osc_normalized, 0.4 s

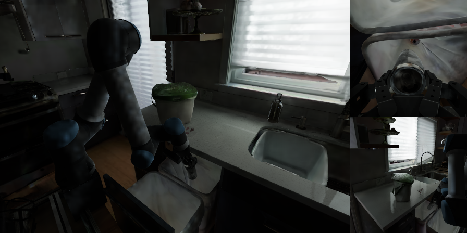R 453 -228 -66, 36 5 -93, -6 100 3, 55. Camera -52 -702 543, 60 67 -44, 74 -68 -2

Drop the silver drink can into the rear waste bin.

[0.186, 0.026, -0.491, 0.000, 0.000, 0.000, -0.29]
